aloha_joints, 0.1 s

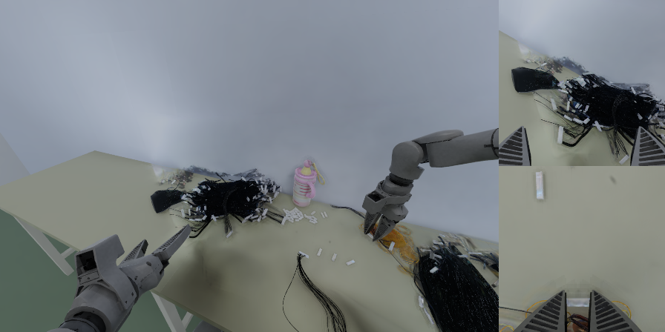R joints 48 -65 -148 -89 12 4 58, 335 -423 34, 0 1 -100, 94 33 0, 25. L joints 141 -18 -9 -168 -18 32 -12, 214 250 176, 93 -2 -36, 11 -94 33, 119. Base. Camera -118 25 589, 86 0 -50, 0 -100 0
[2.469, -0.307, -0.159, -2.932, -0.312, 0.551, -0.206, 0.99, 0.833, -1.134, -2.579, -1.559, 0.202, 0.073, 1.016, 0.21, 0.000, 0.000, 0.000]

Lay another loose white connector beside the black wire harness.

[2.469, -0.307, -0.159, -2.932, -0.312, 0.551, -0.206, 0.99, 0.844, -1.138, -2.581, -1.567, 0.202, 0.069, 1.020, 0.17, 0.000, 0.000, 0.000]
